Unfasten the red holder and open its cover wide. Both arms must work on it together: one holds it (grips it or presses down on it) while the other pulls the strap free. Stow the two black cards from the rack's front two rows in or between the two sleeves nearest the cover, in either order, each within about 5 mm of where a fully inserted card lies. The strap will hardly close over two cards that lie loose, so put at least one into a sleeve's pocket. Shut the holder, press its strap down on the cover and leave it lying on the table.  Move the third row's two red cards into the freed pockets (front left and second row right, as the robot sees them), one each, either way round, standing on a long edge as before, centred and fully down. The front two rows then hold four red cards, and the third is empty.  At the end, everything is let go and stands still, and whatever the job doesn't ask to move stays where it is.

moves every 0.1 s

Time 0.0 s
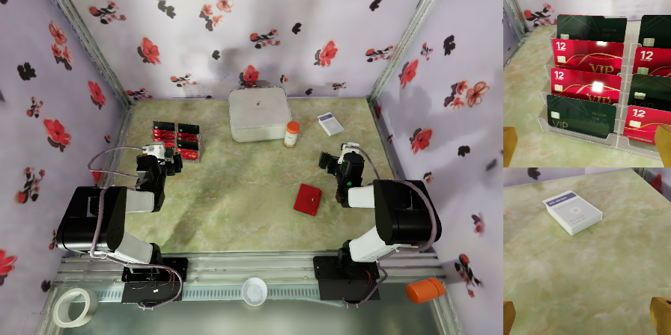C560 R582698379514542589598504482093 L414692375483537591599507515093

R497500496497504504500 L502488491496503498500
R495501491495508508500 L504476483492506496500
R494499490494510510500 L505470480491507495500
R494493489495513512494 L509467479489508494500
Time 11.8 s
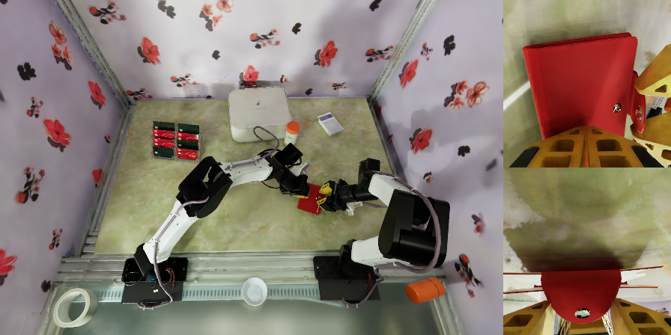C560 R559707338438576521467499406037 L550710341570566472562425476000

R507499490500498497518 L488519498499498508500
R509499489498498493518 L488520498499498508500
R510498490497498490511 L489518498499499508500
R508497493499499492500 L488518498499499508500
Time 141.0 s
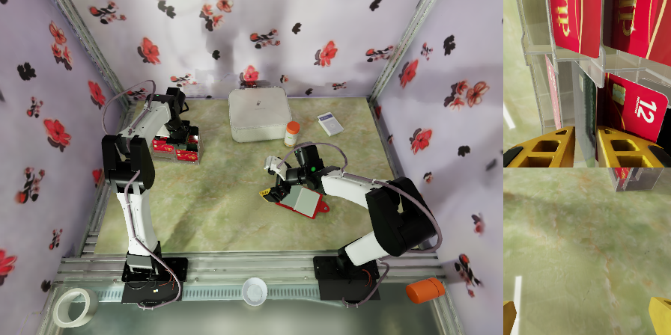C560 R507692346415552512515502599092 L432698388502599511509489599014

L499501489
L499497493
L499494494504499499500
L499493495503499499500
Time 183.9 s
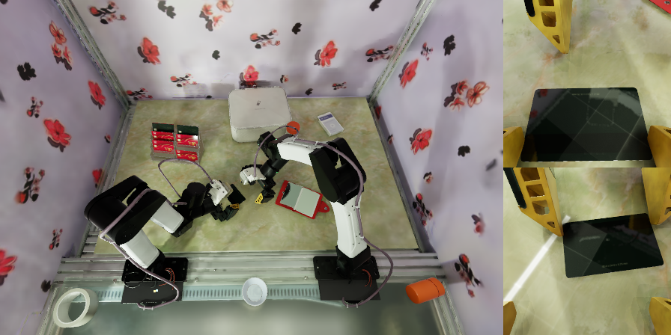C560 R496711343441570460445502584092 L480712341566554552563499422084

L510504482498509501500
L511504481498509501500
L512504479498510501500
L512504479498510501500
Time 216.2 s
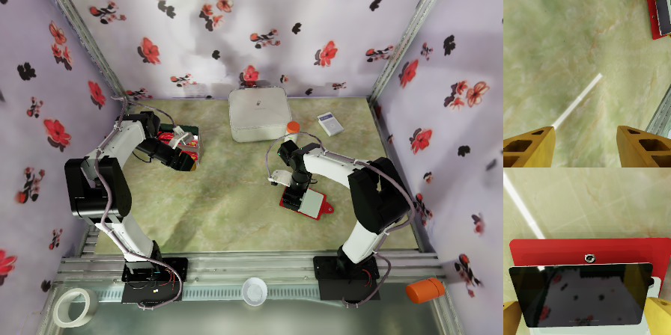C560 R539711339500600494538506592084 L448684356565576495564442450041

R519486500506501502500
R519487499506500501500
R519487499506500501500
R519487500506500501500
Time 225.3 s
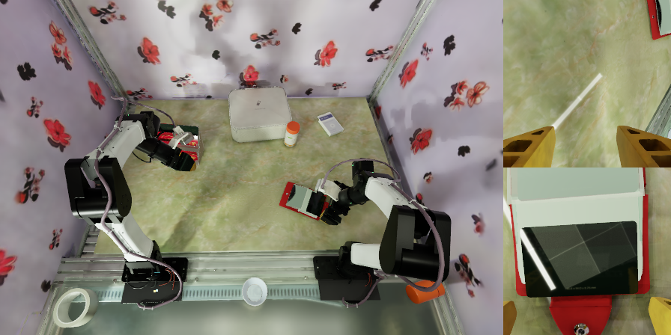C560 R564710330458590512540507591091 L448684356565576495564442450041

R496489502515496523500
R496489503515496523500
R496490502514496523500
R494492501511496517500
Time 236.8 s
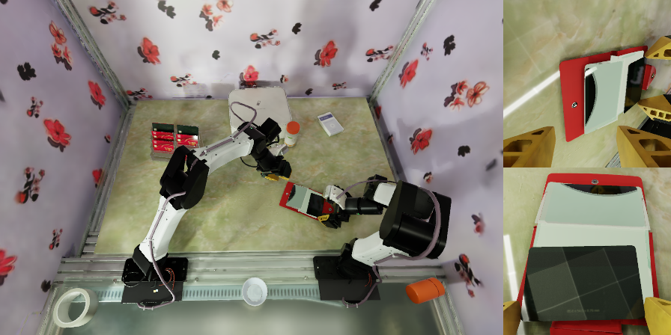C560 R560712330428566522530500595084 L527699353558578475573437474041

R501501500500500499494
R501501500500500500494
R501501500500501500494
R501501500500500499504
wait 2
R501499501500501499500 L504506497501500503500
R500498501499502498500 L508513495502501506500
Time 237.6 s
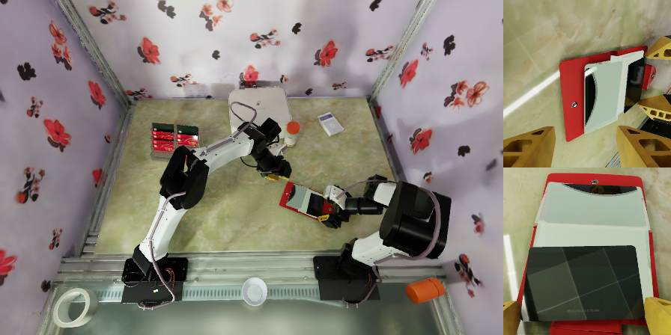C560 R560712330428566522530500595084 L527699353558578475573437474041

R500496501499502498500 L512519494503501509500
R501495502499503497500 L513522494504501510500
R500495501499503498500 L508517496504499509500
R498496502 L504514498503498509500
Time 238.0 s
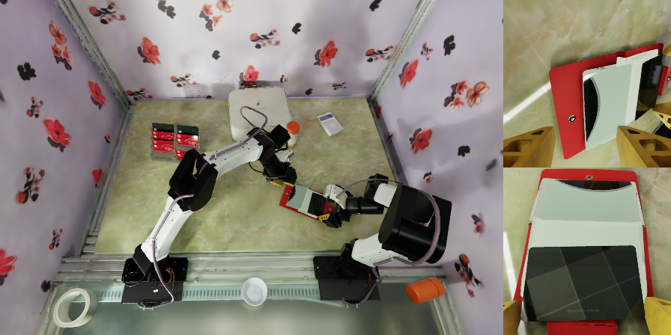C560 R562712331431568524532500595084 L532705350552582475576443469041

R496496502 L503511501503497508500
R495497503499501500500 L504511502503497508500
R495496503 L503512499503498508500
R495497503 L502510499502498507500
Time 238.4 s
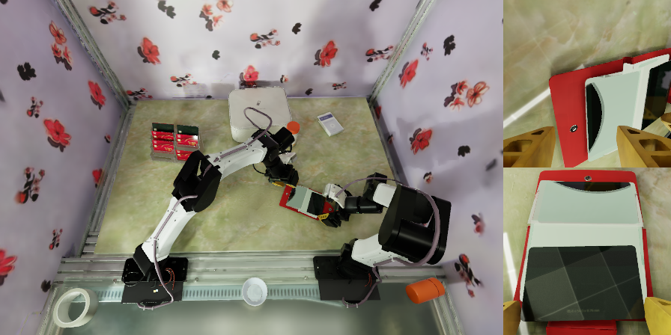C560 R561712331431569523533501594084 L533707350548585477578447467041

R495497504500502499500 L501507500501497506500
R494497505499502498500 L499504502501497504500
R494497506499503498500 L499503502501497504500
R494497506499503498500 L499503501501497503500
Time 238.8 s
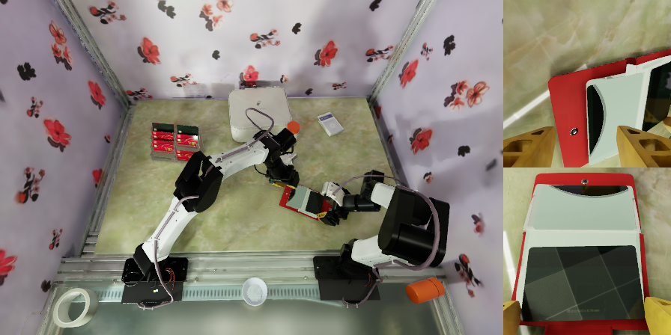C560 R560711332433570523534501594084 L534708350547586478579449467041

R495497504499503499500 L499503501501497503500
R497498503 L499502501500498503500
R498498501
R498498501
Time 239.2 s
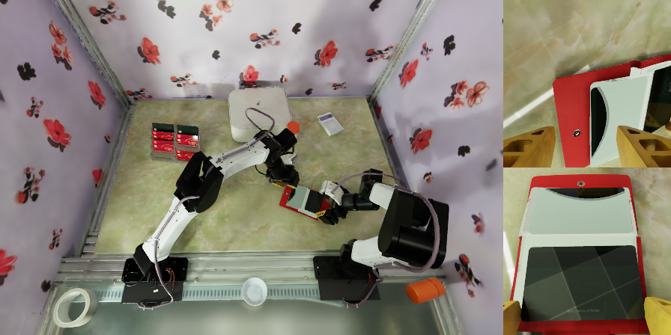C560 R559711333433571524535502594084 L533708350545587479581450468041

R498498501
R498498501
R498499501
R498499500
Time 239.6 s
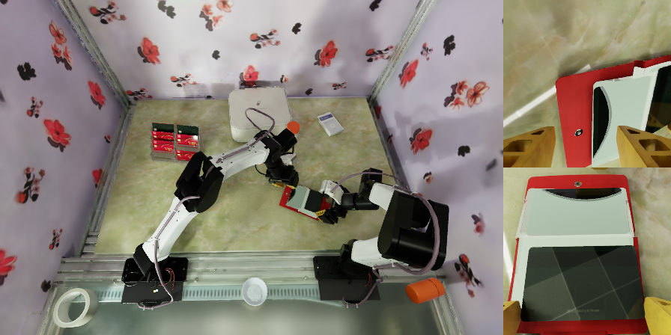C560 R559711334434571524536501593084 L533709350544587479582451469041

R498499499
R498500498
R498500498
R498501498
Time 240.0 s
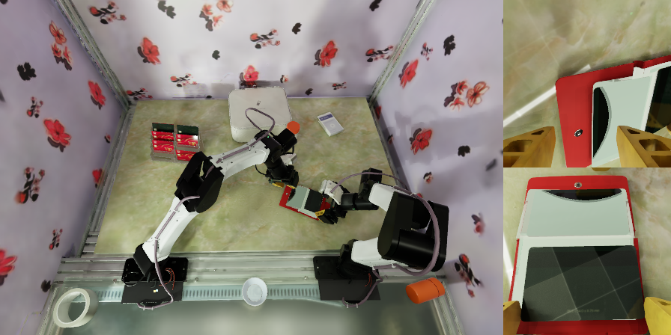C560 R559711334434571525536501593084 L533708350544587479582451469041

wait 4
R498499499501500502500 L501502499
R497499498 L501505498501500501500
R495499498502500504500 L501507497501499502500
R495499497502501504500 L500510497502499503500
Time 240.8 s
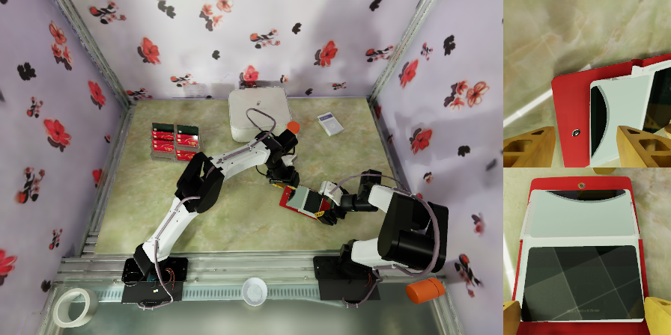C560 R558711333433570525536501593084 L534709350544588479582452468041

R496498498501501504500 L499509498501499503500
R498498500 L497509500
R499498501 L496508501
R499498501 L497507501
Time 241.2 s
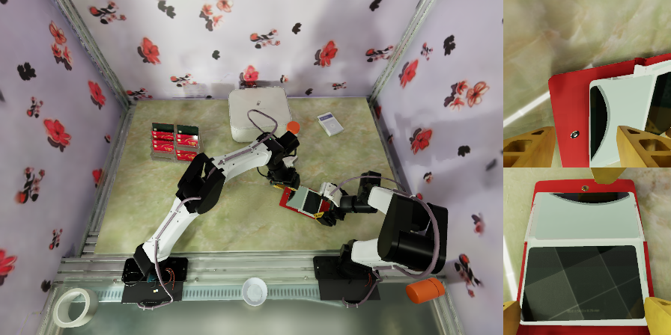C560 R558711332432569526536501593084 L534709349542588480582453468041

R499498501 L497506501
R499498501 L497506501
L497505501
L497505500
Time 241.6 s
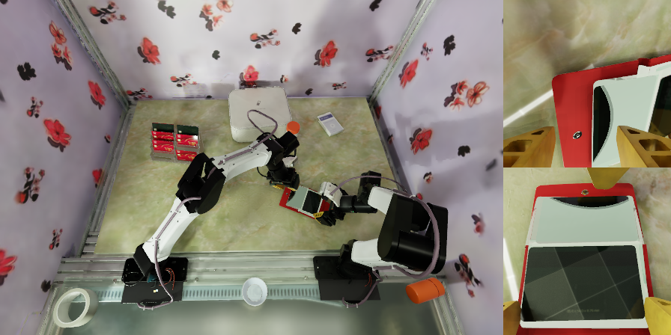C560 R557711332432568526537501593084 L534710349542589480583454468041

L498504501
L499502501
L501500502
L501499502
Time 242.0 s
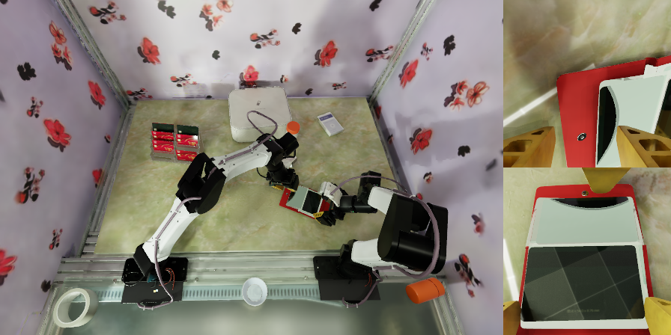C560 R557711332431568526537502593084 L533711349541589480583454469041

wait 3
R502501501 L500501500
R503501502 L501503501
R502501502 L501505500
R502501502 L500507500
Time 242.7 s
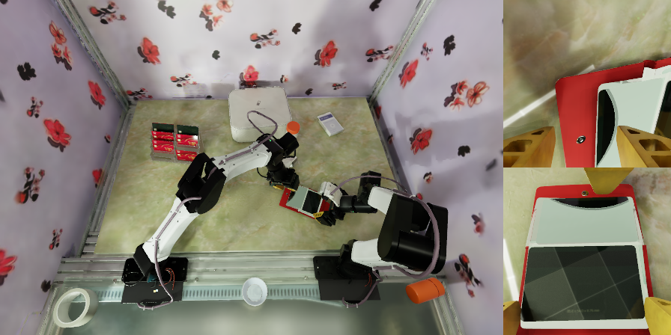C560 R557711332431568526537502593084 L534711349542589480583454468041

R502503502 L500509500
R502504502501500501500 L500510500
R502505501 L500509500
R502506500 L500509500
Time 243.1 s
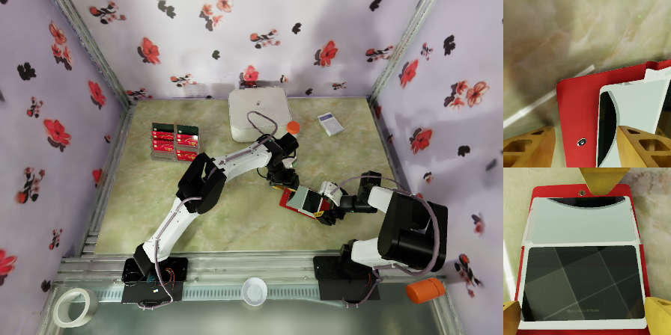C560 R557711333431568527537501593084 L534712349542589480583454469041

R501506499 L500509500
R500505498 L500509499
R500505498 L500508499
R501505498 L499508499
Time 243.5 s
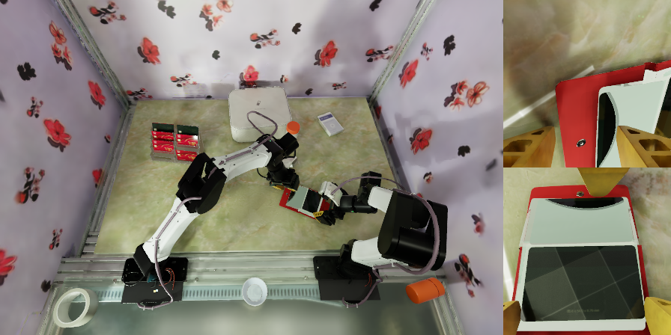C560 R557711333431567527537501593084 L534712349542589481583454469041

R501505498 L499508499
R501505497 L499508499
R501505497 L499508499
R502505497 L499508499
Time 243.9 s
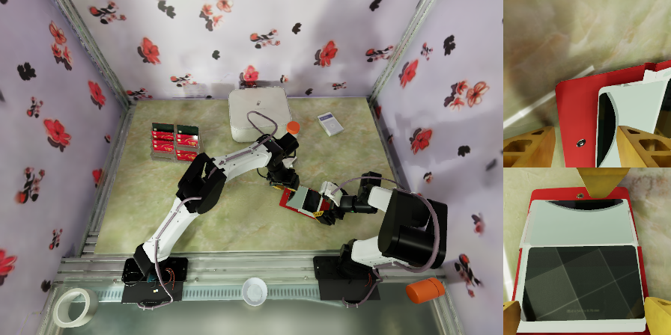C560 R557711334430566528537501593084 L534712349542589481583454469041

R502504497 L499508500
R502504497 L499508499
R502504497 L498508499
R502504497 L499508499
R502501497 L498508499
R501498497 L499508499
R502498496497499495500 L499508499
R503498495496499492500 L499508499
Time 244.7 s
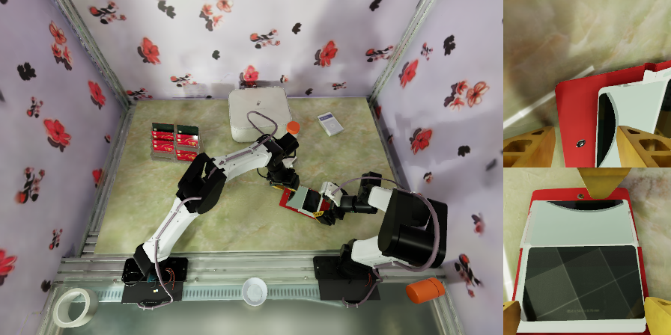C560 R557711333430566527537501593084 L534712349542589481583454469041

R504498495496500492500 L499508499
R504498496497500494500 L499508499
R503500498497500496500 L499508499
R502501498497500497500 L498508499
